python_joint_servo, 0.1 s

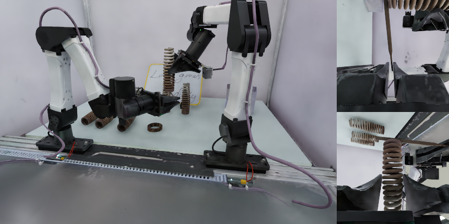R joints 29 88 90 -86 -34 99, 185 -61 268, -19 54 -82, -93 -37 -3, 48. L joints -101 98 32 66 -66 -89, 64 -99 193, 82 -57 0, 0 0 100, 5. Camera -598 -197 403, 92 17 -36, 18 -98 0
right.servo_j([0.503, 1.536, 1.575, -1.500, -0.596, 1.722])
right.gripper.move(0.048)
left.servo_j([-1.768, 1.713, 0.556, 1.160, -1.158, -1.559])
left.gripper.move(0.005)

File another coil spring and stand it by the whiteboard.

right.servo_j([0.502, 1.536, 1.576, -1.526, -0.606, 1.722])
right.gripper.move(0.003)
left.servo_j([-1.646, 1.712, 0.557, 1.153, -1.194, -1.574])
left.gripper.move(0.000)
